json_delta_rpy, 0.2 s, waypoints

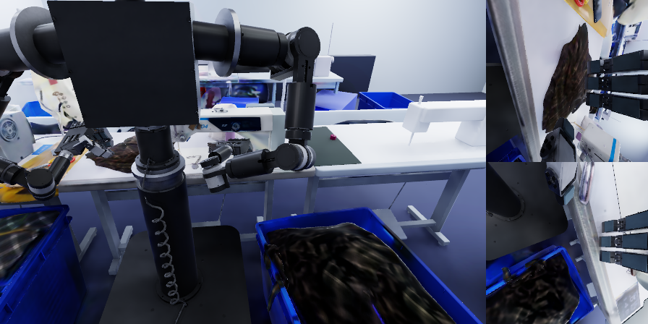R 168 -231 23, -19 5 -98, -45 88 13, 85, tips -110 -52 139, -139 -148 132, -113 -168 135, -88 -186 128. L 232 264 120, 31 -43 -85, 90 42 11, 48, tips -110 61 134, -113 118 134, -87 136 133, -65 157 126. Camera -812 -185 621, 87 -10 -49, -11 -99 0

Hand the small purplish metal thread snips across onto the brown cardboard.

{"right": {"position": {"x": -2.2, "y": 43.8, "z": 6.4}, "rotation": {"roll": 2.5, "pitch": -1.9, "yaw": 10.1}, "grip": 0.74, "thumb": {"thumb_x": 0.1, "thumb_y": -0.2, "thumb_z": -0.1}, "index": {"index_x": 0.0, "index_y": 0.0, "index_z": -0.4}, "ring": {"ring_x": -0.1, "ring_y": -0.1, "ring_z": -0.1}}, "left": {"grip": 0.41, "thumb": {"thumb_x": 0.2, "thumb_y": -0.1, "thumb_z": 0.1}, "index": {"index_x": -0.2, "index_y": 0.3, "index_z": 0.1}, "middle": {"middle_x": -0.1, "middle_y": 0.1, "middle_z": 0.0}, "ring": {"ring_x": -0.2, "ring_y": 0.2, "ring_z": 0.0}}}
